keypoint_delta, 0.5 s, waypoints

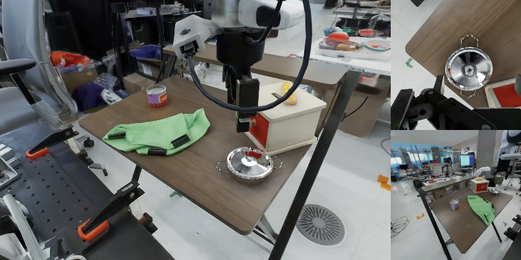R 63 246 379, 0 100 0, -6 0 100, 88. Camera 393, -4 58 82, 100 6 0

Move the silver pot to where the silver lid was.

done
